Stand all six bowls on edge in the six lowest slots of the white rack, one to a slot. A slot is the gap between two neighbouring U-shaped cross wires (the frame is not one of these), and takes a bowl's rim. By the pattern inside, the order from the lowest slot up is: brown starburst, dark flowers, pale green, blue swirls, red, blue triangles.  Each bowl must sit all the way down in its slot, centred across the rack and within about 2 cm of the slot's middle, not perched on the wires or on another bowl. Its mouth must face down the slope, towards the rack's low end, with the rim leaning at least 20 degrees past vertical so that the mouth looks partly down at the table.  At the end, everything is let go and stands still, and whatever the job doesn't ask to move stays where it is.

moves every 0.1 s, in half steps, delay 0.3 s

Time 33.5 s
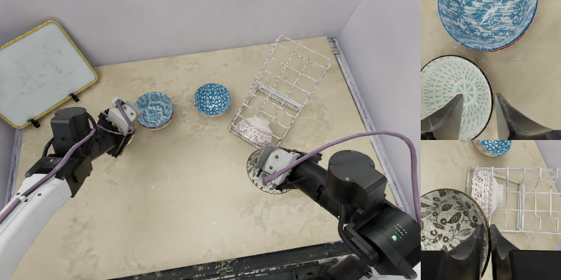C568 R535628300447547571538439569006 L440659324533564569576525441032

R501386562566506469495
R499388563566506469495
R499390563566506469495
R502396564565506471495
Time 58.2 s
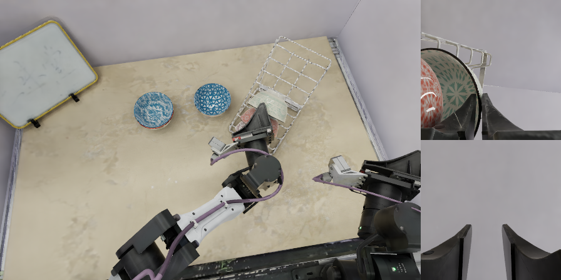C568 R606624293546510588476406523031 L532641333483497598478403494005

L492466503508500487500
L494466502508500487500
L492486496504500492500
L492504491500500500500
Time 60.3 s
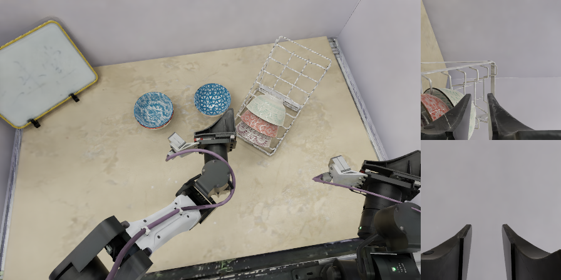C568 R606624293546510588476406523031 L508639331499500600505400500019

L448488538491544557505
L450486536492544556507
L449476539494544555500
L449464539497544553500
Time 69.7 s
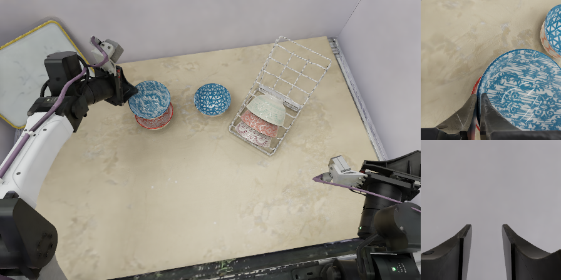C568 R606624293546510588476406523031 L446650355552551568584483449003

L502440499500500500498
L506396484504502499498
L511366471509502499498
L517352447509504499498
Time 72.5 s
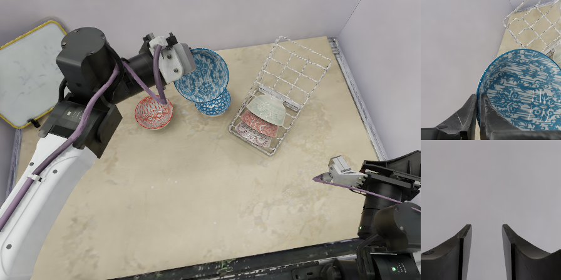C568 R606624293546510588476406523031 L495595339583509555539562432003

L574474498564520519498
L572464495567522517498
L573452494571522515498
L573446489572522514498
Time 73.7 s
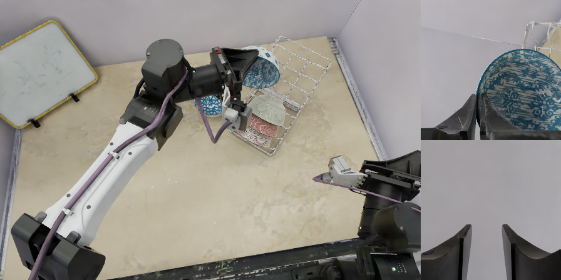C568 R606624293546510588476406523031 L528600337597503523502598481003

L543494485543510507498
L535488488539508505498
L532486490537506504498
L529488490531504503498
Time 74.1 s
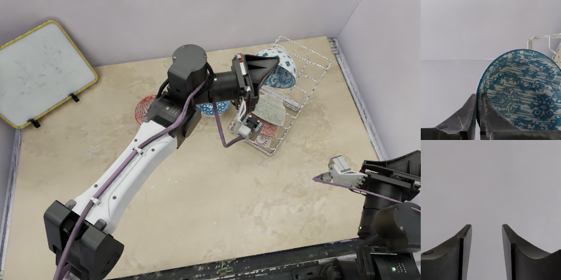C568 R606624293546510588476406523031 L537604335599503512497600500003

L526494492526502502498
L523496491521502503498
L522494493521502503498
L520490494521502503498
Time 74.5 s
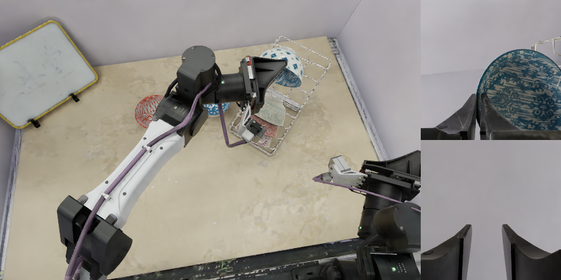C568 R606624293546510588476406523031 L541605334600503509496599511003

L522488493523500501498
L519486492520500501498
L514484493517500500498
L513482494516498502498
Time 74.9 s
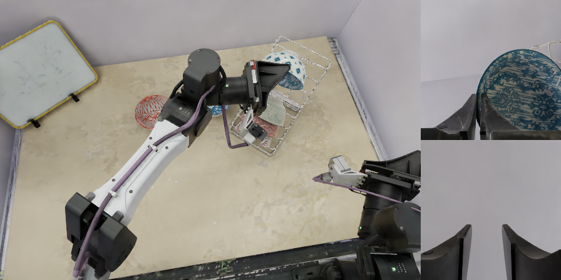C568 R606624293546510588476406523031 L543608334600504506495599515003

L509478496514498500498
L508476497514496500498
L508476497513496501498
L506482498510496500498
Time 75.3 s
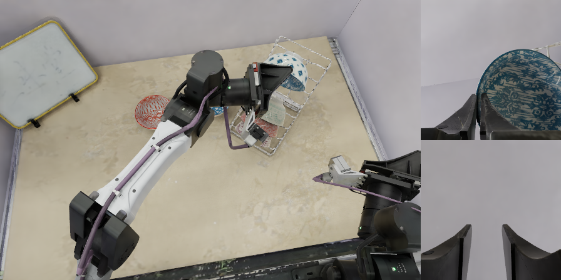C568 R606624293546510588476406523031 L544609333600505505494598517003

L504488499507496500498
L501498504
L497500507
L495500506
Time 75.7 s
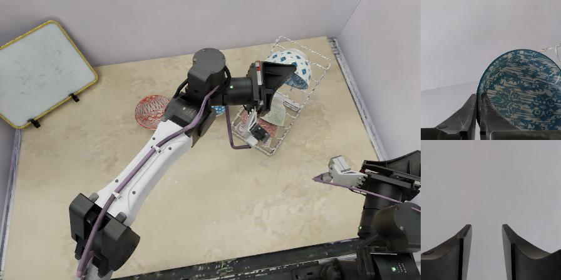C568 R606624293546510588476406523031 L545606332600504505495597522003

L495500503
L497500502
hold
hold
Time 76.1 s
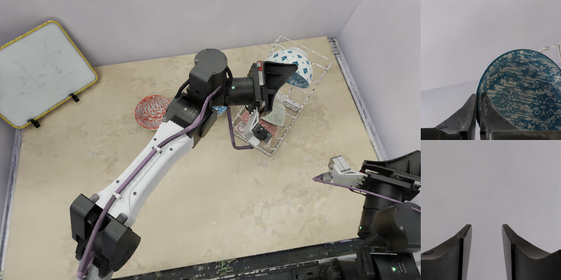C568 R606624293546510588476406523031 L545606333600504506494597523003

L494518502503504493498
L489536502507506486498
L489564505510506486498
L491580504508504487498
L491552504509504489498
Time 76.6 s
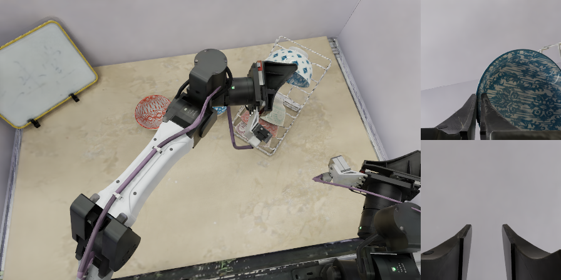C568 R606624293546510588476406523031 L545607333600503507496597524003

L490552507507502493498
L494556509507500496498
L496560508
L497568507
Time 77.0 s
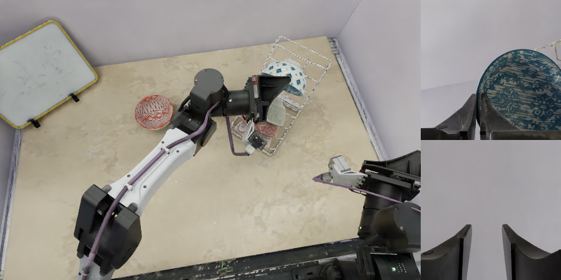C568 R606624293546510588476406523031 L545618333600500506499596527003

L491560497509502492498
L484542487519500485498
L482534484517500486498
L482526488513500491498
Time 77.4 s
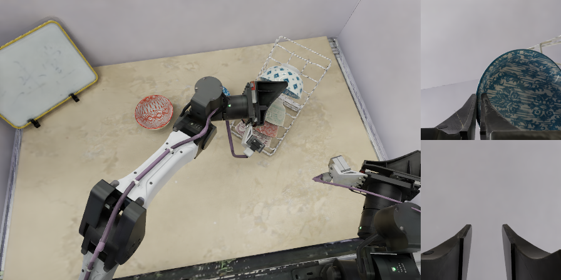C568 R606624293546510588476406523031 L545625334600498506500596528003

L486520493508502494498
L489520495
L489526495501502497498
L489532495
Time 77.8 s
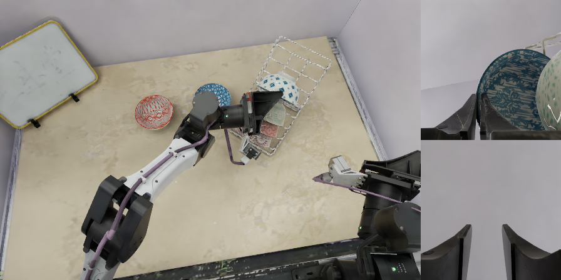C568 R606624293546510588476406523031 L544629331600494506504594533003

L489536495
L491538497
L492534498
L490532500
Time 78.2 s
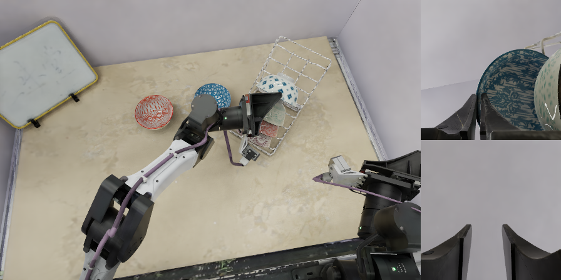C568 R606624293546510588476406523031 L543630331600493505505594535003

L493528500
L493524500
L491524501
L491524501
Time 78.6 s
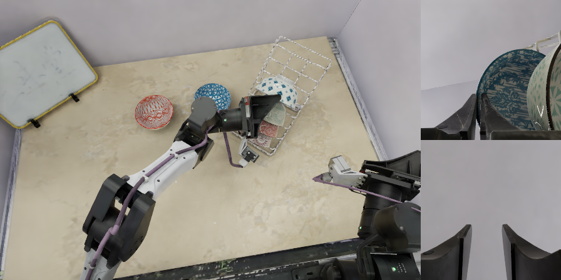C568 R606624293546510588476406523031 L543632331600493505505593535003

L493524500
L496518501
L498508501
hold
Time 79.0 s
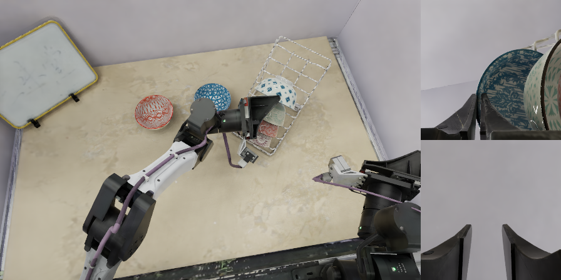C568 R606624293546510588476406523031 L542634331600493505505594535003

hold
hold
L502502499497500502514
L500502500497500502513
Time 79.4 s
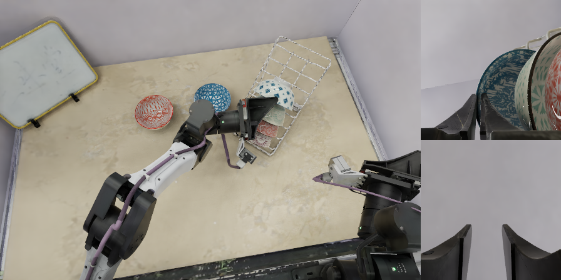C568 R606624293546510588476406523031 L542634331600493505505594535003

L500502500497500502511
hold
hold
hold
L500512500
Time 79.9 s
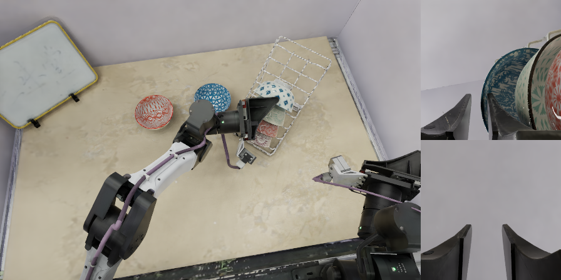C568 R606624293546510588476406523031 L542634330600493504506594535016

L496520498498500501500
R474502515498498508500 L494526492
R447502529500494517500 L490526485
R424502542497494528500 L488518482
R422494541499498534500 L485510478
R435488532500506536500 L487502480
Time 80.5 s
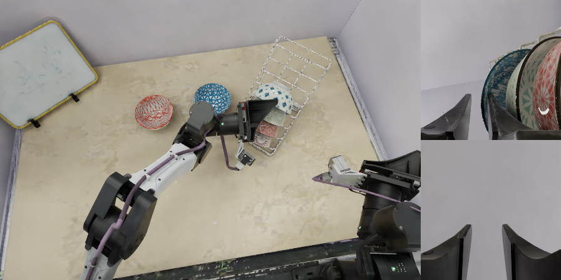C568 R603626295543512589477406524031 L542638329600494504504594533016

R439490527501510540500 L484498477
R438496526498510543500 L485492474
R439496524498510543500 L485488474
R435496525498508543500 L478476467
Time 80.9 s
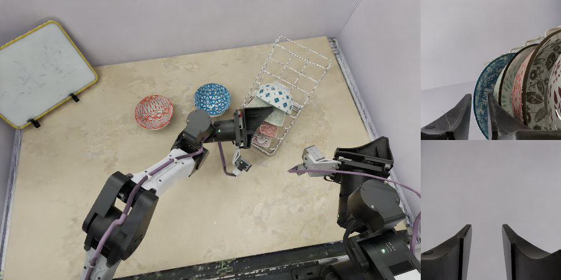C568 R589627303535522591490404527031 L540641326600493504505594534015

R432500524496508544500 L469466458503498498500
R434502523494508541500 L465458456505498497500
R432500524494508541500 L455446448509496496500
R431500523494508541500 L447440444511494495500
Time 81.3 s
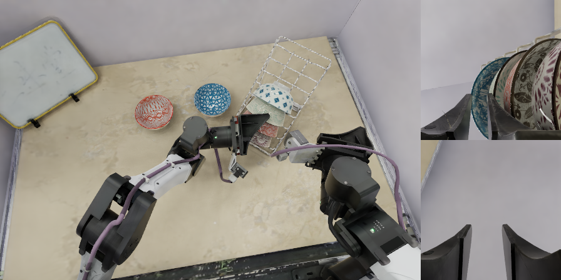C568 R577627309530531590508405530031 L537644322600495504503595531015

R428500522494506541500 L439446435509494496500
R425500522495504539500 L438446433511494495500
R425500522493504539500 L439450435511492495500
R421502522493502539500 L439454435509492496500
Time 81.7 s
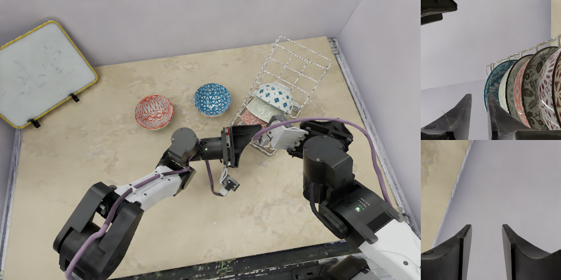C568 R565627314524539589526409532031 L529641312600496505502596529015

R438502516493502532500 L455462455509492496500
R435504515493500532500 L455464455509492496500
R432504514493500532500 L451468453509492496500
R418500522493498536500 L440476440506492498500
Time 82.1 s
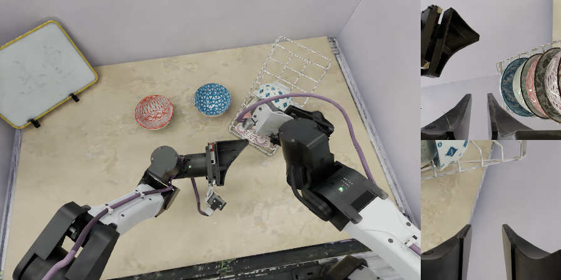C568 R555626318518544588541415534031 L520636301600496507502595530015

R431500516494498531500 L452472455509492499500
R431500516493498532500 L452466455511492498509
R429500517491498533500 L452472450511492498509
R415498524490498536500 L441482438506492498506
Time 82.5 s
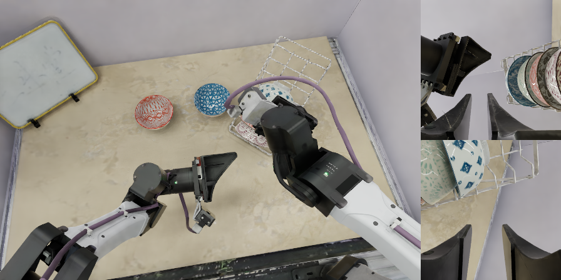C568 R545627322512548587553423535031 L513634293599496509501595530015

R429500517491498530500 L455482455506494498500
R429506512491498530500 L455478455508494497504
R427506513490498531500 L453482452506494498500
R414502522490498536500 L443490437504492499500
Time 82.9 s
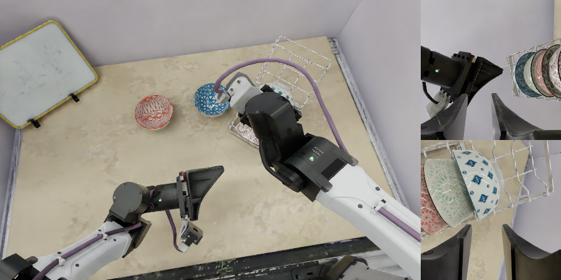C568 R535627326505551586563432537031 L505631284599495512501595532024

R429500517493498529500 L457488452504494499500
R426508516493498532500 L461490457503496498505
R422512517490498536500 L461498461500496500505
R415508524490498538500 L458508456
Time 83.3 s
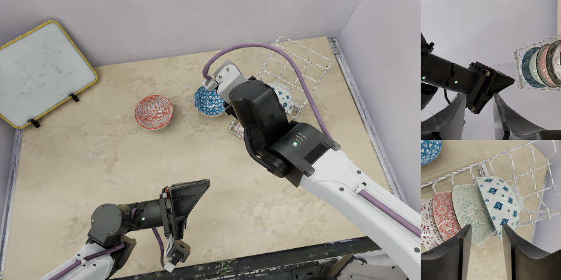C568 R525628330497554584572443539031 L497627275599493514502594535027

R405512528489498541500 L472502466
R403514527489498541500 L489506483
R406512525491498540500 L500520500491500504500
R403512527490498543500 L502528503488500503500
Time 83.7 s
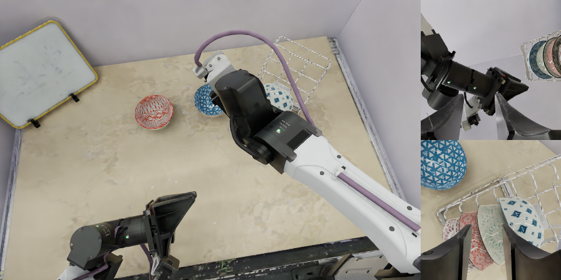C568 R516630334490556582580456541031 L491624268598490516502592539032

R399512530492498544500 L501526504488500503500
R403504532494498545500 L501524504488500503500
R399506532495498547500 L502518503492500503500
R396508532494496548500 L502514503494500502500
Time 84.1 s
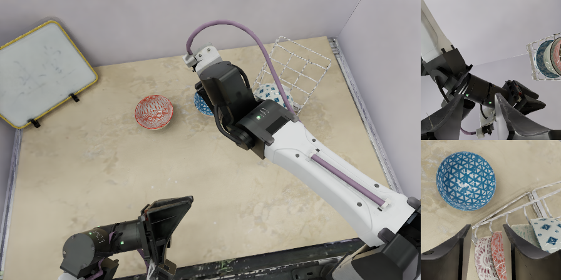C568 R505635339481559579586472542031 L491624268598491516503592538032

R399506532495496547500 L501512502
R396510532495498547500 L501508502
R398516531497498546500
R393516531497498546500
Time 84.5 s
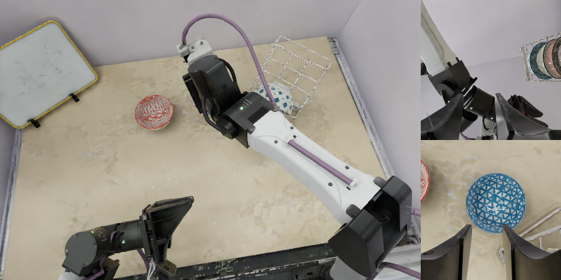C568 R493639345471557577590490542031 L491627268598492516502594535032

R415506521499498537500
R420512518501498533500
R426514516501500530500
R424518520504500531500
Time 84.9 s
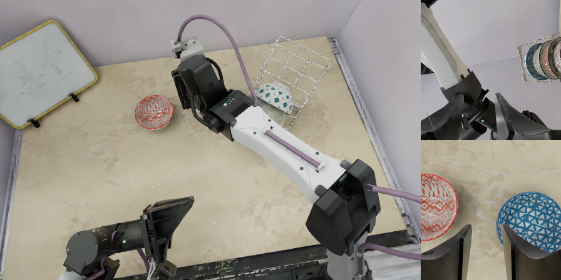C568 R482647350463555575591506540031 L491627268598493516501594535032

R427522518502498528500
R440520512503498522500
R451508509505500521500
R457496508508500519500
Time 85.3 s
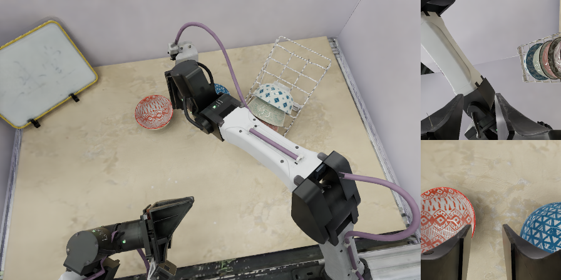C568 R474653352459552575591516539031 L491627268598493516501594535032

R461494507507500517500
R466500504506498513500
R470510501502498511500
R471514500503498508500
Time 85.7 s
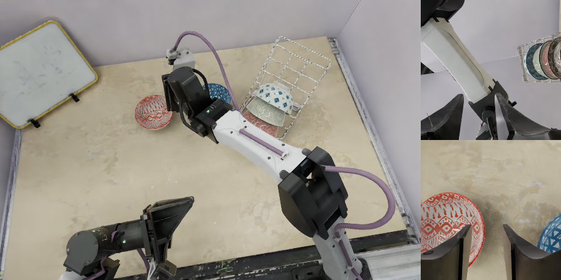C568 R470656354457548576590522538031 L491627268598493516501594534032

R473514499502498506500
R474512498502498506500
R476506497502498506500
R479498497502498506500
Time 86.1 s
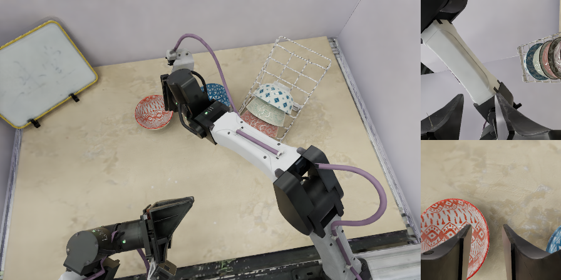C568 R469659354456547577590524537031 L491627268598493516501594534032

R481494496503498505500
R481494496
R482496495
R482496495
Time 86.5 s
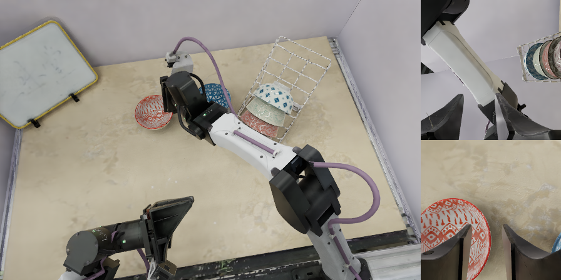C568 R468660355456547577590525537031 L491627268598493516501594534032

R485498496
R489500498
R496498501
R499494503
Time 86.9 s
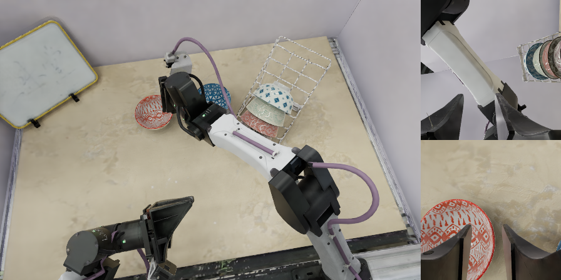C568 R466660354454545577589525538031 L491627268598493516501594534032

R501490504
R501492504
R501492504
R501494502
